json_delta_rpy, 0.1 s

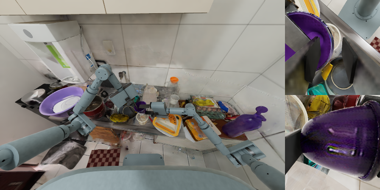R 457 -1 167, 29 88 -37, 3 38 92, 78. L 440 63 203, -16 -39 -91, -56 80 -24, 32. Base. Camera 122 1 680, 69 0 -73, 0 -100 -1

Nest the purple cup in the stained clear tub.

{"right": {"grip": 0.82}, "left": {"position": {"x": -0.1, "y": -0.2, "z": -0.8}, "rotation": {"roll": -0.1, "pitch": 0.0, "yaw": 0.2}}}
